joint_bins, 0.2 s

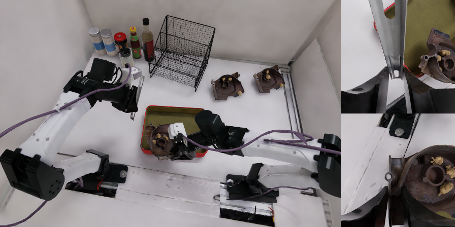R joints 63 68 33 4 -40 -18, 55 26 140, -28 86 -42, 96 28 -7, 23. L joints -14 60 59 -54 24 9, 218 187 187, 39 -53 -75, -55 -79 26, 21. Camera -171 22 826, 50 3 -86, 8 -100 2

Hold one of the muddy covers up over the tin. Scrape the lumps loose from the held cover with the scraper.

139 132 116 165 150 154 0 135 144 128 121 114 127 0
